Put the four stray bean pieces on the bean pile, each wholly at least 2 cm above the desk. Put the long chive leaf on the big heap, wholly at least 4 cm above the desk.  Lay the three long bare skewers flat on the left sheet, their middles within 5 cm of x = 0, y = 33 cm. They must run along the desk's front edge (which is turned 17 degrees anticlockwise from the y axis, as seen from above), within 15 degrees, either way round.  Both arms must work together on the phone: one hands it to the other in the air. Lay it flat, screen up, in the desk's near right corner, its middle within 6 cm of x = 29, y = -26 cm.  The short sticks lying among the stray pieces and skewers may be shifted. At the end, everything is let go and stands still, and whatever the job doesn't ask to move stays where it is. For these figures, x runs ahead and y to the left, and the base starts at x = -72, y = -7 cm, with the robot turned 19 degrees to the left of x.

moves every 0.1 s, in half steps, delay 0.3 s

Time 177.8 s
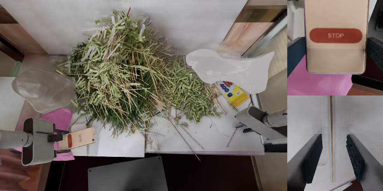C569 R613690274500600499581499441030e612612207 L407677257522598502524497403076e348608202 E500541

L490482510503536492490e486462522
L492482511503530494490e486466520
L492484511503526494490e491470517
L494486509503520494490e494478511
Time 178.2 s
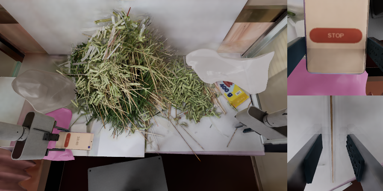C569 R613690274500600499581499441030e612612207 L405674258526596495493497400076e345600207 E500541

L497492506500510498490e497486508
Le499494504
hold
hold
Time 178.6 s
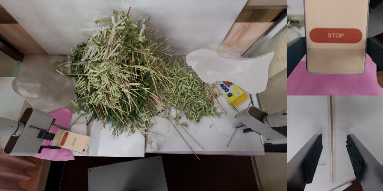C569 R613690274500600499581499441030e612612207 L403671260528596493476500403076e342595210 E500541

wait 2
R498508502e496502501
R495524503e489506504
R495526505e487508504
R495514503e493504503
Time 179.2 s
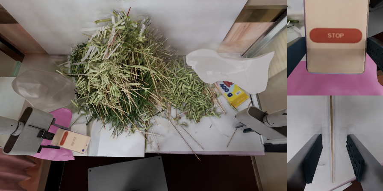C569 R613690274500600499580499441030e612612207 L403671260528596492476499403076e343594211 E500541

hold
hold
hold
hold
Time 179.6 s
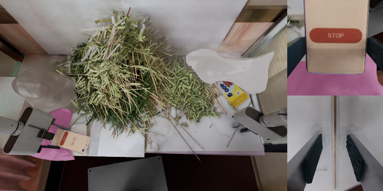C569 R612694275500600499581500441030e610613208 L403671260528596492476499403076e343594211 E500541

R500502498500500500480
R502506498500500500480
R502508500500500500489
R500510500
R498510498
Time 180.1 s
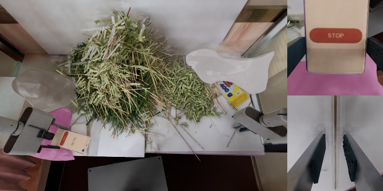C569 R612694275500600500580500441018e610613208 L403671260528596492475499403076e343594211 E500541

R500508498
R500506500
hold
R500504498
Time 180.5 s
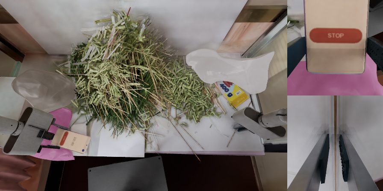C569 R612696275500600500580500440012e610614208 L403671260528596492475499403076e343594211 E500541

hold
R500502500
R500502500
R500502500500500500488
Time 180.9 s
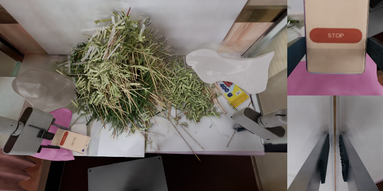C569 R612697275500600500580500440012e610614208 L403671260528596492475499403076e343594211 E500541

R500502500500500500488
hold
hold
hold
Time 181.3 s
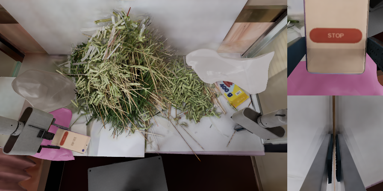C569 R612697275500600500580500440002e610614208 L403671260528596492475499403076e343594211 E500541

hold
R500490500
R500480500
R495476503
R491476507
R488476508
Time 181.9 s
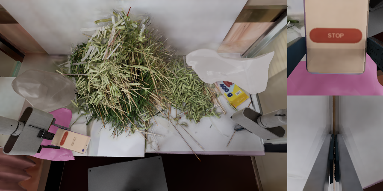C569 R612696275500600499581499441001e610614208 L403671260528596492475499403076e343594211 E500541

R493484505
R498494502
hold
hold
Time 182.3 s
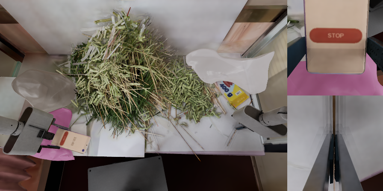C569 R610692276500600500581499441001e610613209 L403671260528596492475499403076e343594211 E500541

hold
R477494504500490502500e495500503
R411482509501460506500e483502513
R336462508502422511500e469504525
R280442492504394515500e457504537
R262426469505378515500e452500542
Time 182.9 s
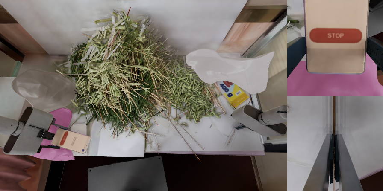C569 R606690277500600499585500447001e609613210 L403671260528596492475499403076e343594211 E500541

R277420441508374512500e452496544
R318424424511382508500e456492541
R373440427509404506500e466492533
R429462451506442501500e478494521
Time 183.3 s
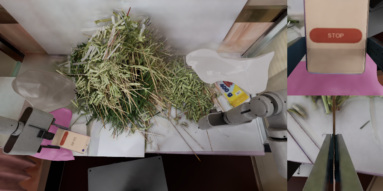C569 R561678273491600498596510525001e601613217 L403671260528596492475499403076e343594211 E500541

R475484481502480500500e490496508
R495498495
R500500500
hold
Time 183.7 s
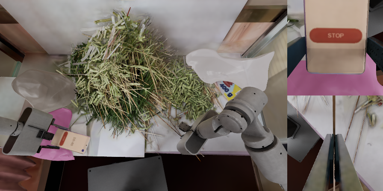C569 R536667261488599496565510575001e594612224 L403671260528596492476499403076e342594210 E500541

hold
R489506502e492504501
R464518510500494502500e466512506
R426534517499488504500e433520510
R391550519499484506500e403526511
R364558513499478504500e376524511
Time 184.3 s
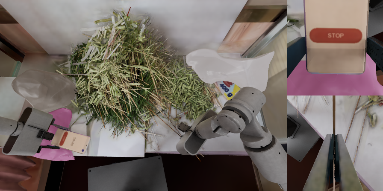C569 R535668261488599496565511575001e591613224 L403671260528596492476499403076e342594210 E500541

R348560500500470500500e356514509
R340554486503462496500e347502504
R340546474505456493500e345490495
R350534466508452491500e352480488
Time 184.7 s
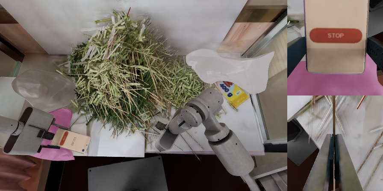C569 R508681264487599493551513585001e567617225 L403671260528596492476499403076e343594211 E500541

R366520462510452490500e367472483
R392508465510456490500e390468481
R422500472509466493500e420472482
R452498483507480497500e453484488
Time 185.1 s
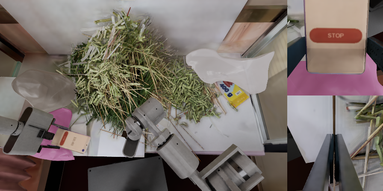C569 R481689258495600494524507597001e541615224 L403671260528596492476499403076e343594211 E500541

R481498495502492498500e481492495
R496500499
hold
hold
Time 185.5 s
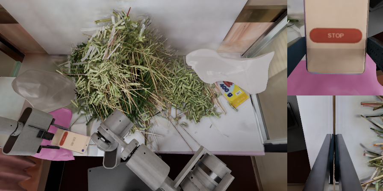C569 R466689253500600499502501600001e526611221 L403671260528596492476499403076e342594210 E500541

hold
R500510500
R500520500
R500522500
R500520500
R500518500
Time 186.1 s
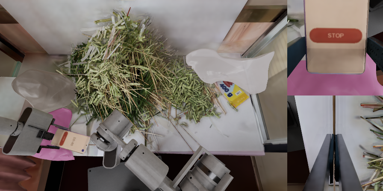C569 R466691254500600499502501600001e525610221 L403671260528596492476499403076e342594210 E500541

R500514500
R500512500e503494509
R500506500500500500514e505494509
R500500500500500500510
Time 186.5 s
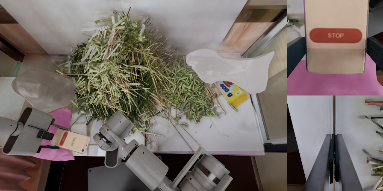C569 R466695254501600499502501600001e525611221 L403671260528596492476499403076e342594210 E500541

hold
hold
hold
hold
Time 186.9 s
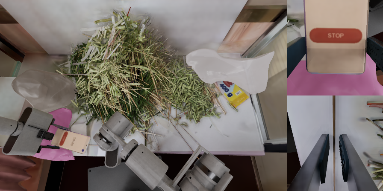C569 R466696254500600500501500600012e525610222 L403671260528596492476499403076e342594210 E500541

hold
R500488500
R500476500
R500472500500500500519
R500472500500500500519
R500478500500500500510
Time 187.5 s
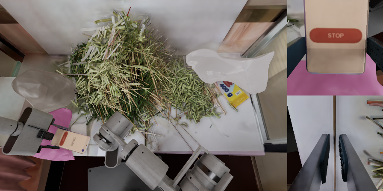C569 R466695254501600500502500600011e525610222 L403671260528596492476499403076e342594210 E500541

R500490500
hold
hold
hold
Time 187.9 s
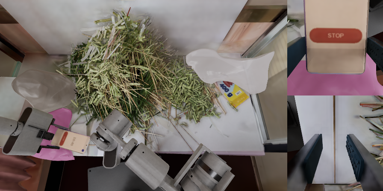C569 R466690254501600500502500600030e526610223 L403671260528596492476499403076e342594210 E500541

R513502504498506500500e510506500
R546508514493520503500e536522500
R594514531489538506500e571540499
R648518547487554506500e603552492
R695514559489564502500e622552485
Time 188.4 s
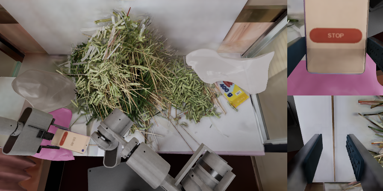C569 R468690255500600498506502600030e529611223 L403671260528596492476499403076e342594210 E500541

R728504563496566497500e634546479
R744490558503562492500e634534475
R732480544508554489500e623522473
R688474528508540487500e598510477
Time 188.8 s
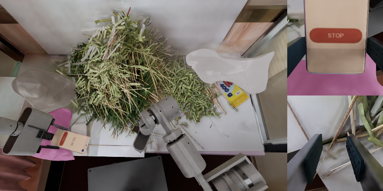C569 R501692265495600493545509589030e549620221 L403671260528596492476499403076e342594210 E500541

R616480513506522491500e559502486
R544492504503508496500e523500494
R508500499
hold
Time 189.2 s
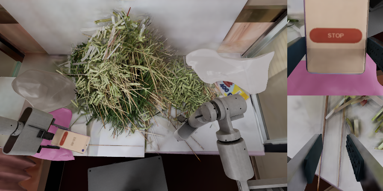C569 R545687274500600499573500568030e572625216 L403671260528596492476499403076e342594210 E500541

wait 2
R498508500e498502498
R495526495e496506489
R493530495e496508487
R495516495e497504493
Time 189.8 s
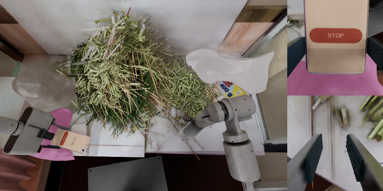C569 R548687274501600500575499566030e575625215 L403671260528596492476499403076e343594211 E500541

hold
hold
hold
hold
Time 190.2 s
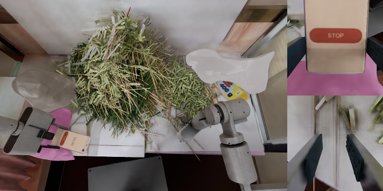C569 R546691272501600499575500567030e574626213 L403671260528596492476499403076e343594211 E500541

R502510502500500500480
R504520503500500500480
R504522503500500500489
R504516503
R502512500
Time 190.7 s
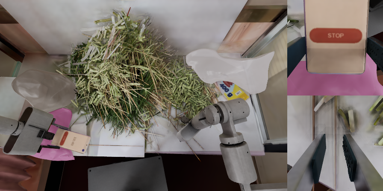C569 R546692273500600500575500566017e574626213 L403671260528596492476499403076e343594211 E500541

R500510500
R500508500
R500506500
R500506500
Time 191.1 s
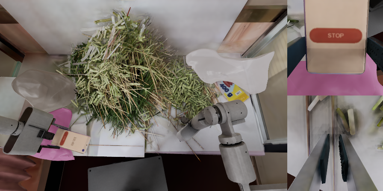C569 R547696273500600500575500566011e574626212 L403671260528596492476499403076e343594211 E500541

hold
hold
R500502500
R500504500
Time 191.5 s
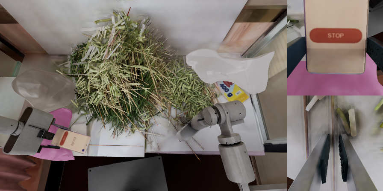C569 R547697273500600500575500566011e574626212 L403671260528596492476499403076e343594211 E500541

hold
R500502500500500500489
R500502500500500500489
hold
hold
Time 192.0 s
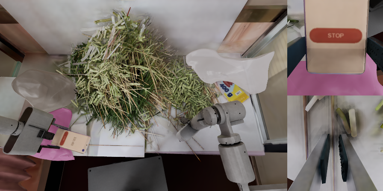C569 R547697273501600500575500566007e574626212 L403671260528596492476499403076e343594211 E500541

hold
hold
R500490500
R498480500
